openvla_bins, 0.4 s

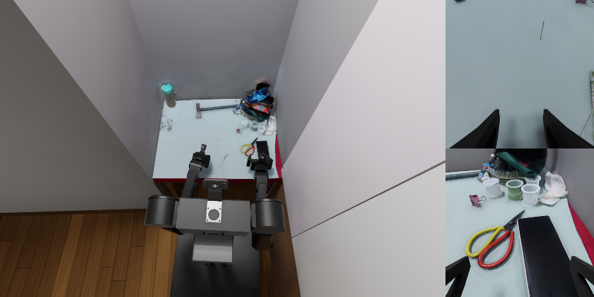R 216 46 1420, 4 -67 75, 100 7 1, 99. L -110 41 1437, 19 -33 93, 95 28 -10, 43. Camera 1363, 0 -46 -89

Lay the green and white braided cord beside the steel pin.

128 128 128 128 128 128 252 166 131 131 101 131 147 62
